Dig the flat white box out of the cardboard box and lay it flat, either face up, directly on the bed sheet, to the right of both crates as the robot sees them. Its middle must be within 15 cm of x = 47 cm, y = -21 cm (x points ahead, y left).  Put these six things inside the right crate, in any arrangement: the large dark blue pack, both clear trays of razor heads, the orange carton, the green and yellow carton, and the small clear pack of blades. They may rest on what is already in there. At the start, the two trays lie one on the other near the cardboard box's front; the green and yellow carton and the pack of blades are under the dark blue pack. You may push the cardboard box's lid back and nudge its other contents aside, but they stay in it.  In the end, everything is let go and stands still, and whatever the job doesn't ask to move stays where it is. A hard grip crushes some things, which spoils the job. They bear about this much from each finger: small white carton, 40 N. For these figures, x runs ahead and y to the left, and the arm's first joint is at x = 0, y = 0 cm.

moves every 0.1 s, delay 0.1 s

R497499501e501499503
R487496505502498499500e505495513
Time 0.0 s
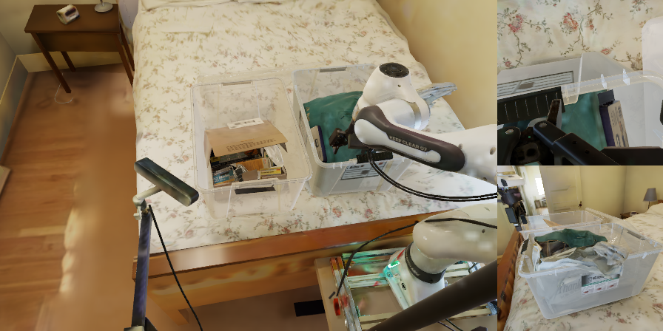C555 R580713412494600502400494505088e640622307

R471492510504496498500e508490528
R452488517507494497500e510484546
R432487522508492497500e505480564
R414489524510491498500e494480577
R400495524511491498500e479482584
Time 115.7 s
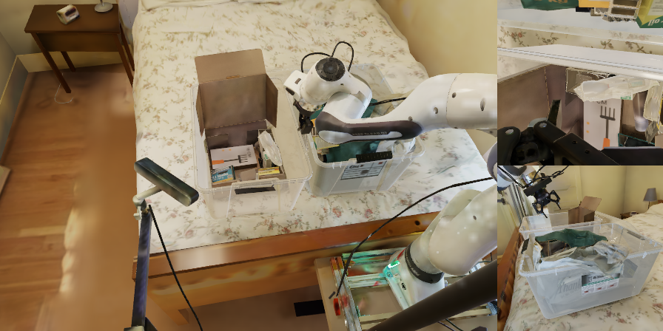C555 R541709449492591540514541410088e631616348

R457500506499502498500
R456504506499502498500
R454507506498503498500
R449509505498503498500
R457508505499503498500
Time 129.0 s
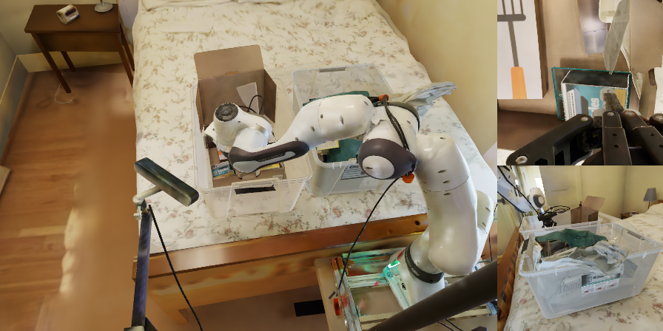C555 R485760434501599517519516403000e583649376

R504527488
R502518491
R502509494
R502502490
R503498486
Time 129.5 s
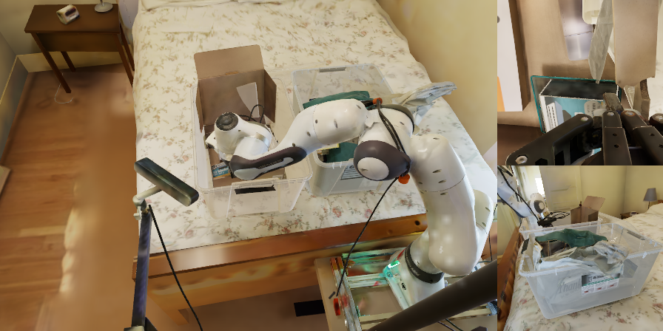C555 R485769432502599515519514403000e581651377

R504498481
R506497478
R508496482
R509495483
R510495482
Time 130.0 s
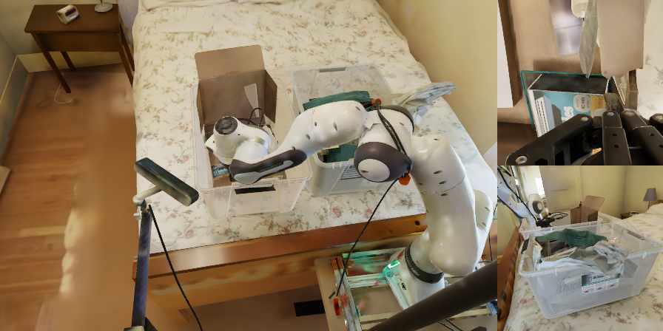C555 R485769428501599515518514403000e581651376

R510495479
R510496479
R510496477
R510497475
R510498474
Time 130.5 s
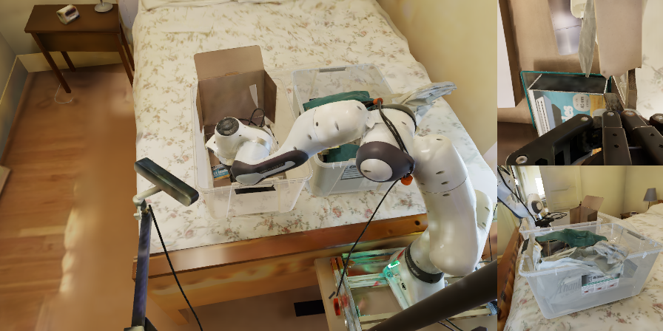C555 R485769427501599515518515403000e582649375

R510498475
R510499476
R509500478
R509500479
R509500479
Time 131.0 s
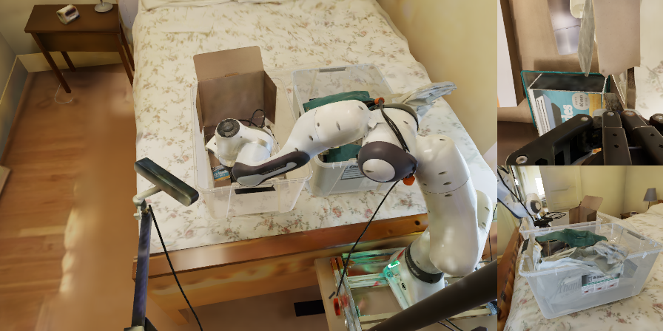C555 R485768426500599516518515403000e582648374

R509500480
R508501481
R507502485
R505502489
R504503492
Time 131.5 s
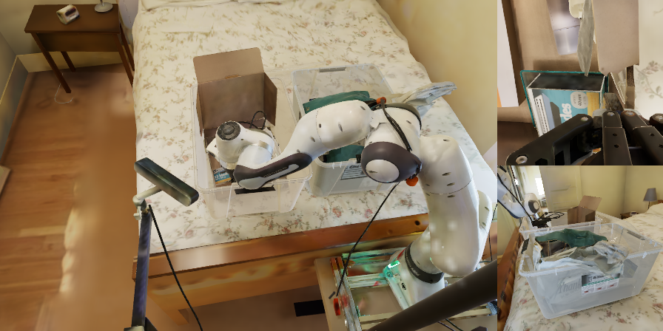C555 R487767422501599516519515403000e583646373

R503503494
R502504496
R502504497
R502504497
R502504497
R502504497
R502504497
R502504497
R502504497
R502504497
R502504497
R502504493494501499500
R503505490489501498500
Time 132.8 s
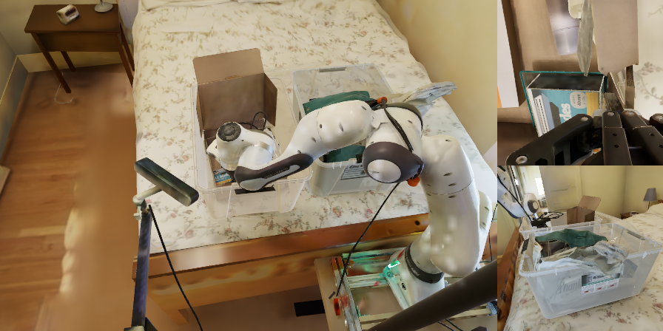C555 R487767421501599515519515403000e583646372

R503505490489501498500
R501504492492499498500
R499492500494498498500
R498480505496498498500
R500469519499498500500
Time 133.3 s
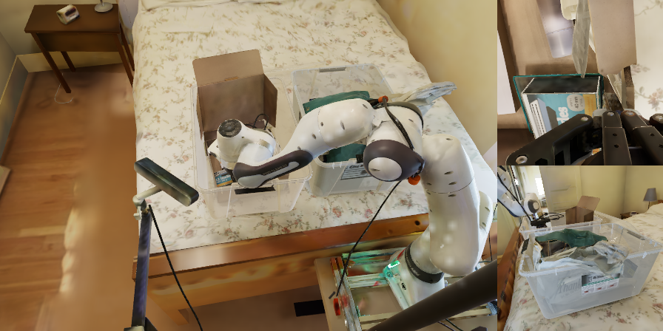C555 R488767419503600509517508402000e584645373

R501460534503497501500
R506463549507496503500
R511470561510496503500
R515480567513496504500
R512488555511496503500
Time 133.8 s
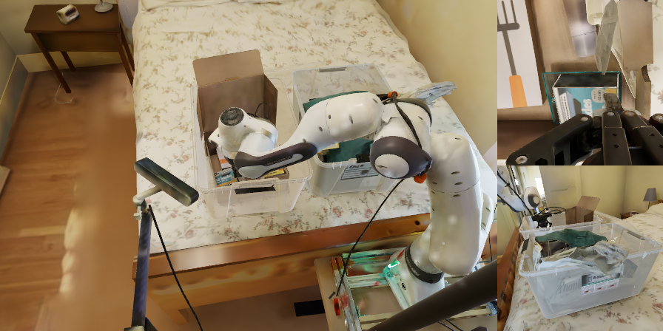C555 R489758426501599513517513402000e587642373

R512493553511495503500
R511494553512495503500
R511494555513495504500
R510493547511496503500
R510493542509497503500
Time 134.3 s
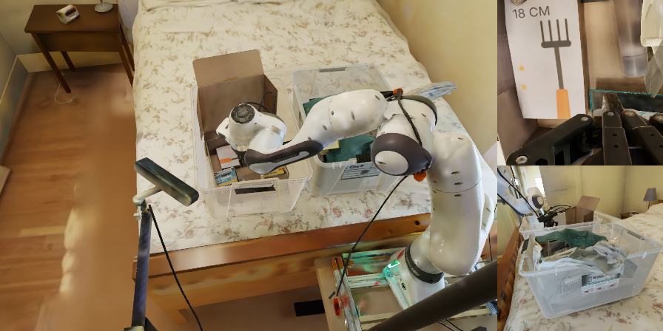C555 R493758441497597525520525405000e589642374

R508492539509497503500
R507492537508498503500
R507493535508498502500
R506493533507498502500
R504492529506499501500
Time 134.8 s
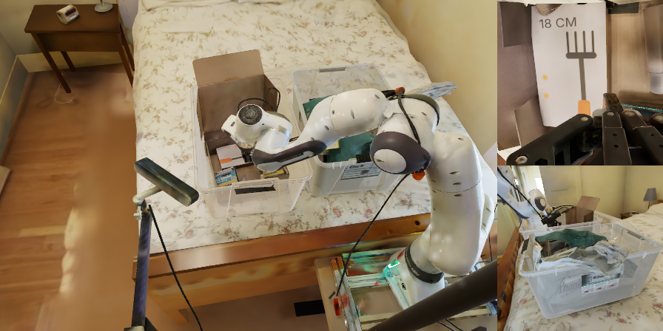C555 R496759448494595531521532408000e589642375

R503492528506499501500
R503492528506499502500
R503493529506499502500
R504494530506499502500
R503494527505499501500
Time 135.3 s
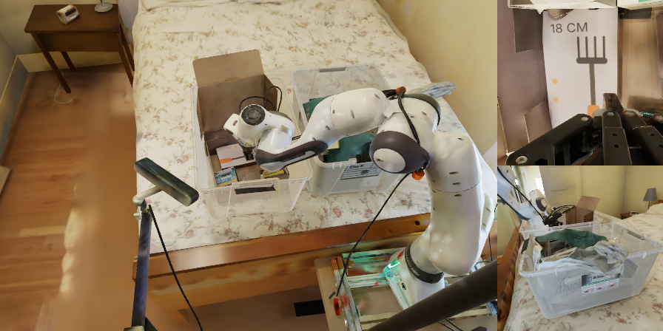C555 R497759451492594534521535409000e590642376

R502493524505499501500
R500493522504499501500
R500493521504499501500
R500493521504499501500
R500493521504499500500
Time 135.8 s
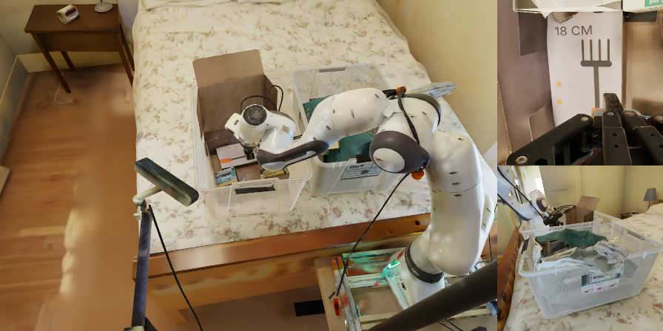C555 R497759452492593535521536409000e590642376

R500494519503499500500
R498495514
R497497509
R496500504
R496502501
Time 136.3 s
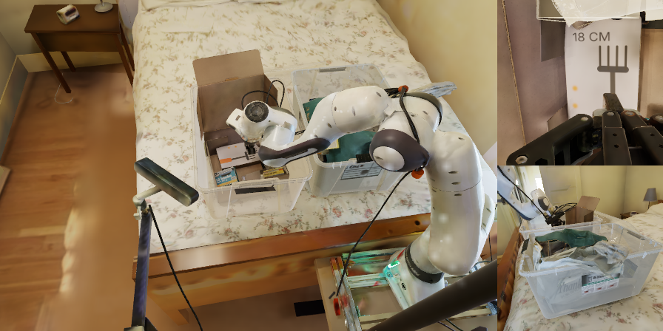C555 R498757457491592538521539410000e590642377

R497504500
R498504499
R499503499
hold
hold
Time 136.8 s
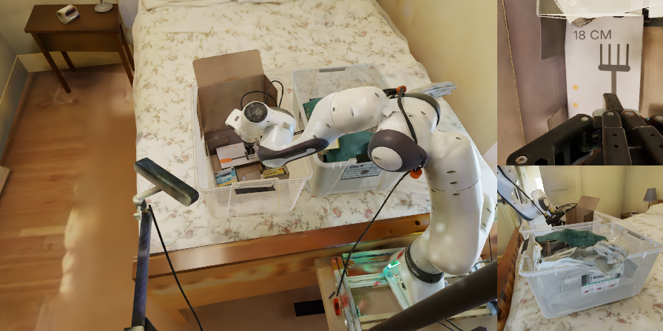C555 R497758458491592538522539411000e590642377

hold
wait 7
R495504511503501500500
R489509523506501500500
R483515535509501500500
R478520543511501501500
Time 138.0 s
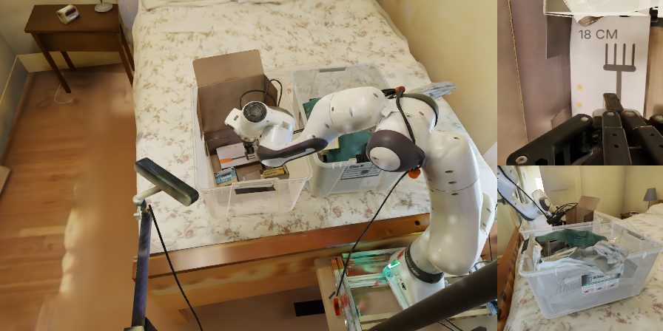C555 R497758460491591540523541412000e589644378

R473523546513501501500
R470524546513501502500
R468523546513501502500
R467521544513501502500
R470521542511501502500
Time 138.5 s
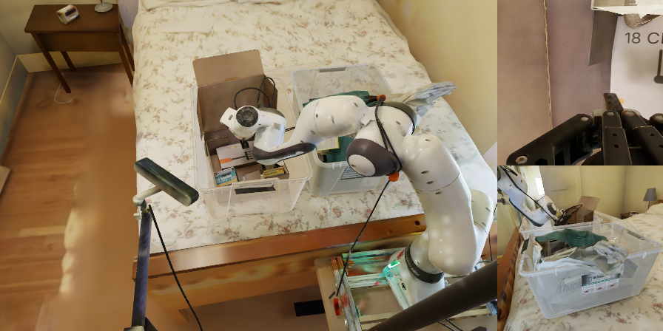C555 R492765475493586550523551417000e581657383

R473521538509501502500
R478516528507501502500
R482515524506500502500
R485513521504500502500
R488509517503501502500
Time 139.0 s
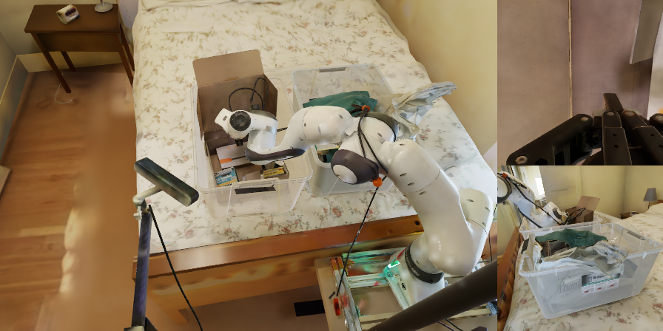C555 R486773486492583556522556420000e576670386

R490509516503501501500
R491509514
R491507510
R491507508
R492507507
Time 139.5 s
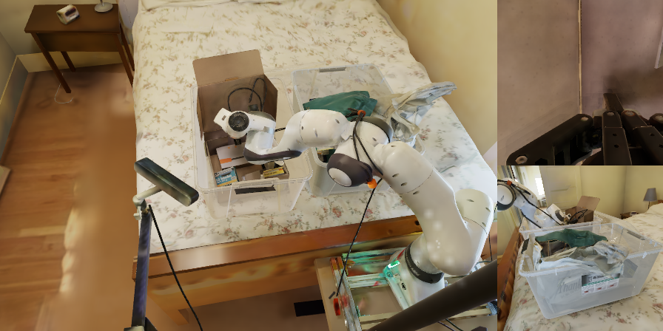C555 R484776490492581558521558421000e576677388

R493507507
R493508507
R492510508
R492512509
R492511508
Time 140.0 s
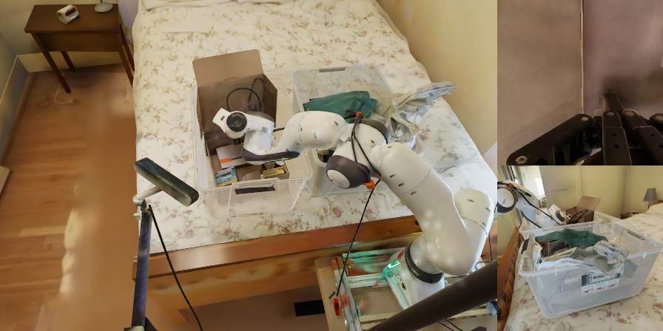C555 R484777491493581558521558421000e575680389

R492510507
R493509505
R493508504
R493508503
R493507503
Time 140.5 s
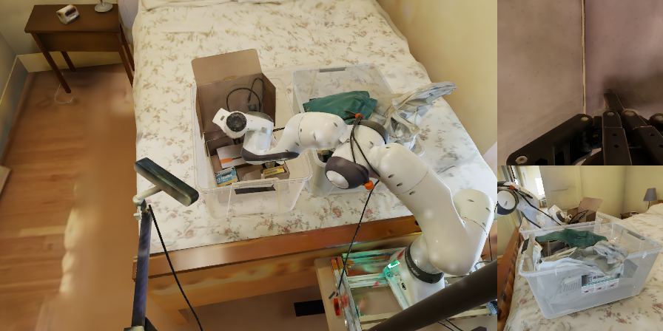C555 R484777492493581558521558422000e575681389

R493507503
R493507503
R493507503
R493507503
R493507503
R493507503
R493507503
R493507503
R493507503
R493508504
R493510505
R492512506
R492513506
R492513506
R492512505
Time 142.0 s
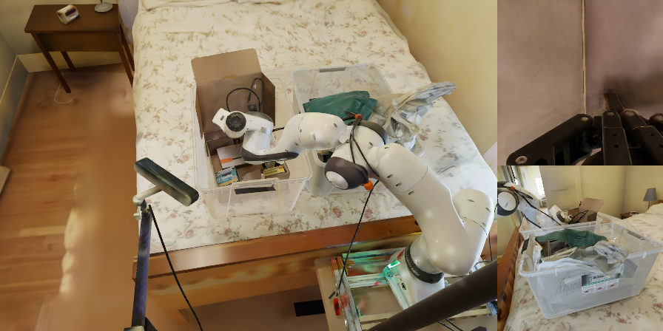C555 R484778493494581558521558421000e575682390

R494502498
R496491490
R500480481499498502540
R505469472499498501540
R516467462495499498540
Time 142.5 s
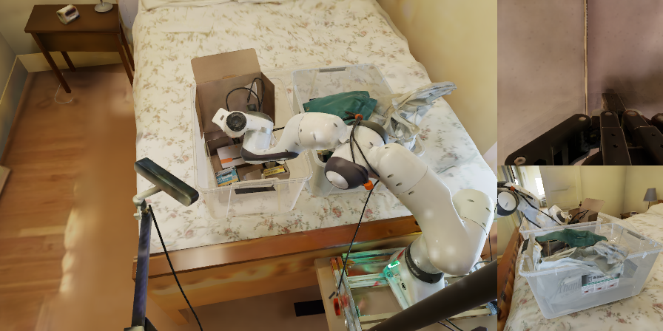C555 R483777492492581558522558422008e575681389

R526469455492499496540
R535474451489499494540
R532483460491499494540
R535493459489499493540
R537502459488499493539
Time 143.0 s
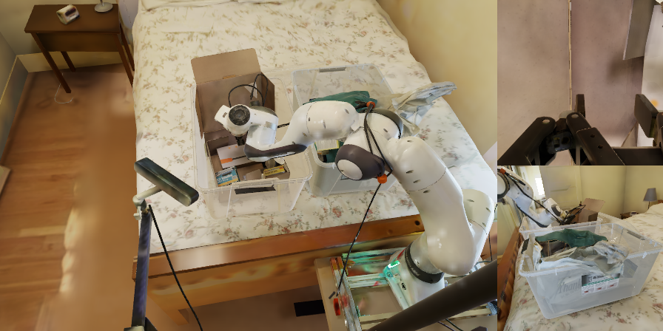C555 R488767482495585552525551418054e579665386

R538507459487499493530
R531505466489500495520
R527504471491500495511
R523504474492500496500
R521505476493500496500
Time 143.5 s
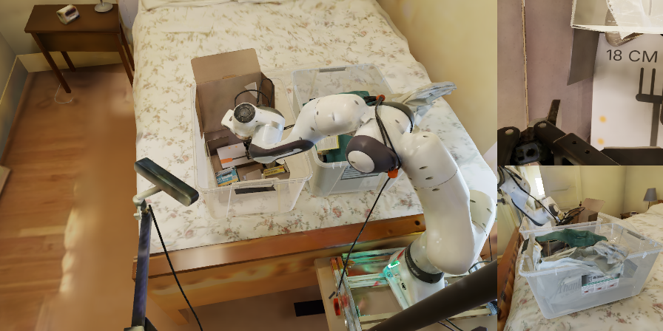C555 R498770473501591541529539413089e583658385

R519505478494500497500
R517504481494500497500
R513501484496500498500
R512500486496500499500
R512500486496500499500
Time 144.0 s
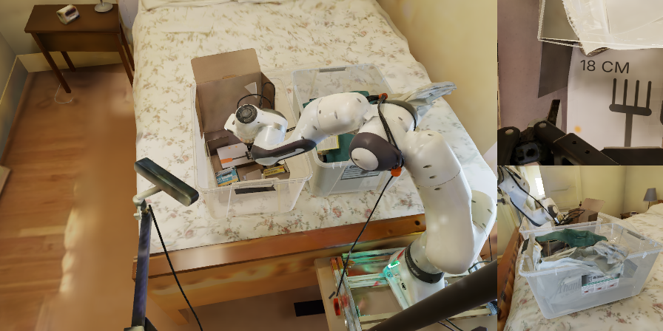C555 R502773468504593536530534411089e584656386

R512500486496500498500
R513500486496500498500
R511499487496500498500
R509498488497500499500
R508497490
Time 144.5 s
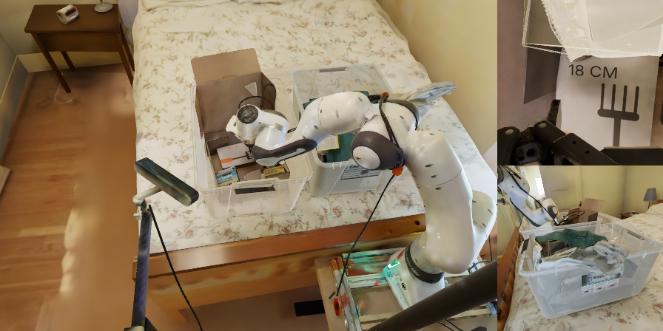C555 R504774466505594534531531410089e585655386

R507497491
R506497492
R506497492
R505496494
R504497495
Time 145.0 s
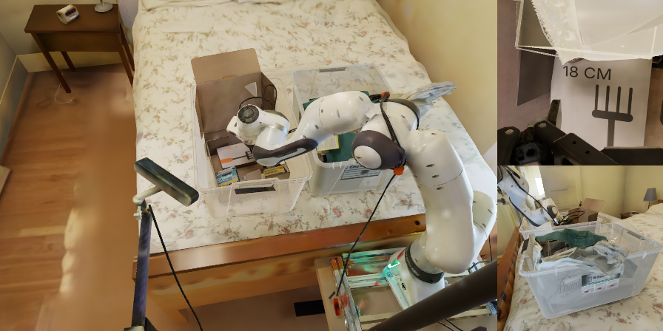C555 R505774465506594533532529410089e585654385

R502498497
hold
hold
R499501501
R498501501
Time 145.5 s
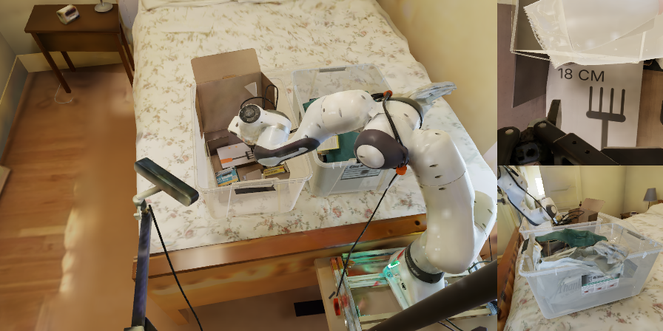C555 R506773463506595532531529409089e586653385

R498501502
R498501502
R498501502
R498501502
R498501502
R498501502
R499512504
R499523506
R499533508501499501500
R498539511
R497536511
R496530511
R495518510
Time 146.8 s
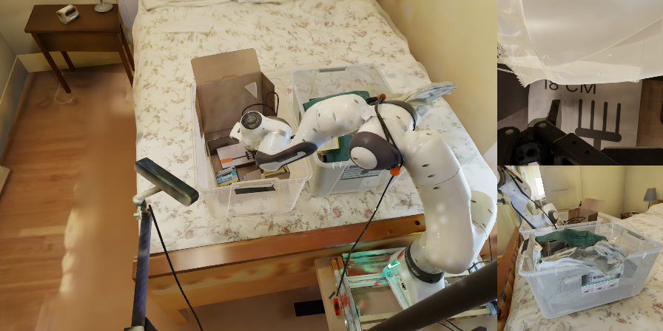C555 R507784463506595530532527409089e584657387

R494509510503499500500
R492502513505497501500
R491499516507495502500
R490496518508494502500
R490494519508493501500
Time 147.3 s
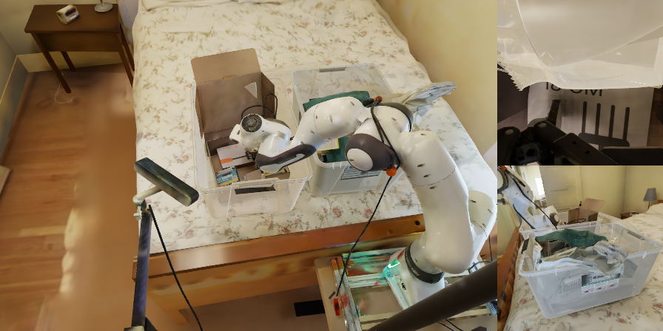C555 R506786466504595532534529411089e583660388

R490492518508493501500
R489490518508493501500
R488489518508492501500
R488486520509492501500
R488485522509492501500
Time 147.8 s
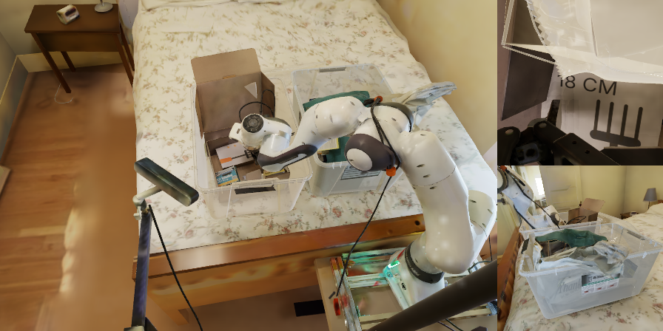C555 R504784470500593538540535415089e583660388

R488484522509492501500
R488484522509492501500
R488483521509492501500
R488483521509492501500
R488483520509492501500
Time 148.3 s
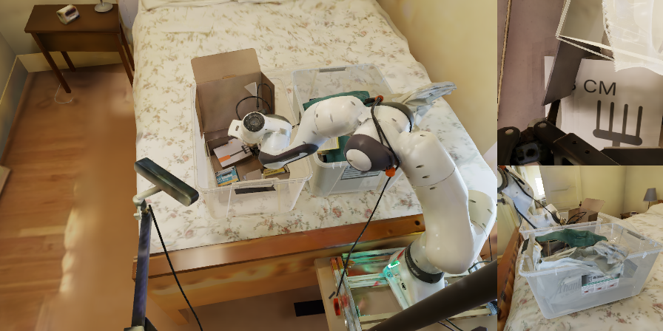C555 R501779475496590544546541421089e583660388

R489484519509493501500
R489484519508493501500
R491488515507494501500
R493491511505496501500
R494494508504497501500
